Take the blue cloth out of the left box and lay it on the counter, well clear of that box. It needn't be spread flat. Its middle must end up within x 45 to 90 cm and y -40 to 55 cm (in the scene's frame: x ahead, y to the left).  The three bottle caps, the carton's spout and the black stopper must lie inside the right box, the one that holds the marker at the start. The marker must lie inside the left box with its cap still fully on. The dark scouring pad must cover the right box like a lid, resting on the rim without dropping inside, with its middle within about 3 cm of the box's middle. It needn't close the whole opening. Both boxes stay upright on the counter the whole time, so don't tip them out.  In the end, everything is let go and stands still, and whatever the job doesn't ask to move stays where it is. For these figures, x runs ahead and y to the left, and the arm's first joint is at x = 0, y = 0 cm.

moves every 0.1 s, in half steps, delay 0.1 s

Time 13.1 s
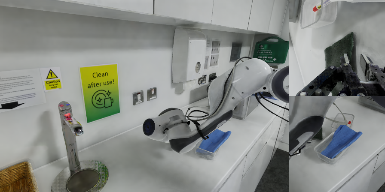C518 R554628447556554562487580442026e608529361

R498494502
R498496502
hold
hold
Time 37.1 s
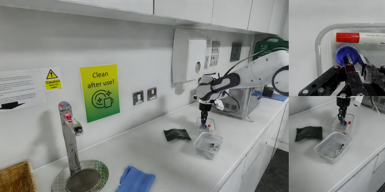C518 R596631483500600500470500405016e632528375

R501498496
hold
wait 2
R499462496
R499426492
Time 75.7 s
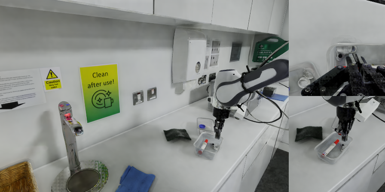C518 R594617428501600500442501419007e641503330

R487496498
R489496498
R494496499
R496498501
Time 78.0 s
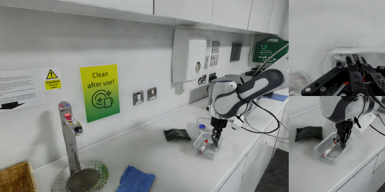C518 R593629428500600500440500420007e640504336

R502504500
R502504500
R502504500
R502504500
R502504500
R495504495
R490504491
R479504483
R469502473
R459504462
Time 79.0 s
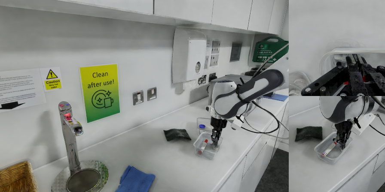C518 R592629428500600500440500420007e639505336

R454504455
R453504451
R456504447
R468504457
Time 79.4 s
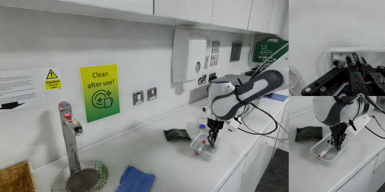C518 R586629424500600501440500420007e638504336

R482504465
R491492473
R496480476
R506476485498494500514
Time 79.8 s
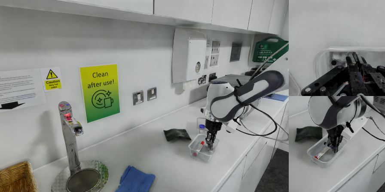C518 R583629422500600501440501420007e638504335

R513474494498488500514
R520476501498488500540
R530480509498490500539
R525480506498492500536
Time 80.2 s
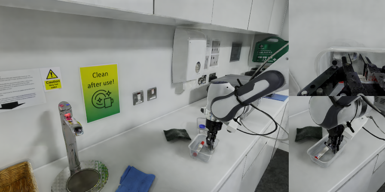C518 R584629423500600501442501418024e638504335

R518480501498494500530
R510480496498494500521
R505478493498496500512
R505478493
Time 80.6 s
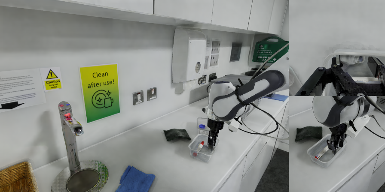C518 R587629424500600501443501418055e639504335

R505478493
R505480493
R503482493
R499488494
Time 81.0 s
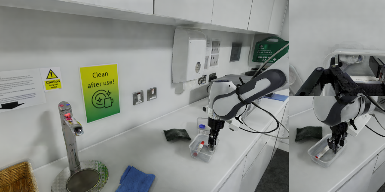C518 R587627424500600501444501417057e639504334

R497494494
R495500497
R496504499
R498504500
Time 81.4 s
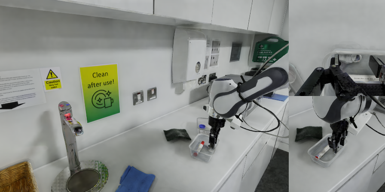C518 R587626423500600500445500417057e639504332

R498504500
R498504502
R498504502
R498504502
R498504502
R498504502
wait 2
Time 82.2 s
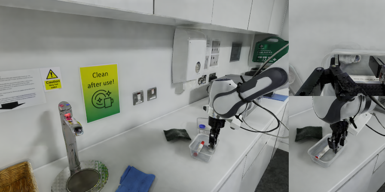C518 R587626423500600500444500417057e639504333

hold
R498498502
R499498504
R499498504
R491508506506516497500
R483516507509534492500
R486524511510536490500
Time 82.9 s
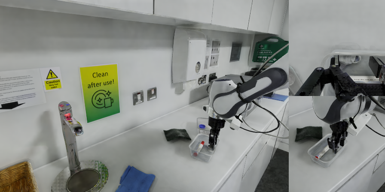C518 R587627423500600500441500419057e639504333

R491528516511530492500
R501524520509518494500
R514516524508510497500
R522510525506506497500
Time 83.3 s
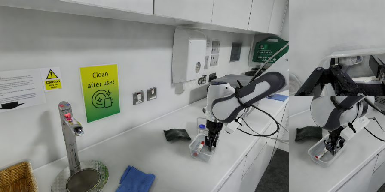C518 R586630423504600502432504427057e638504335

R529506528506504497500
R531506529506504497500
R531506529
R524506522
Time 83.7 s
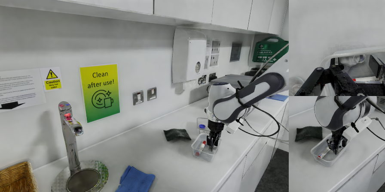C518 R590631426504600503430505429057e639505336

R515506518
R508504513
R506504511
R506504511
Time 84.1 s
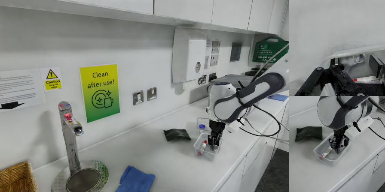C518 R592631427505600503429505430057e639505337

R506504511
R504504510
R503502504
R500502500
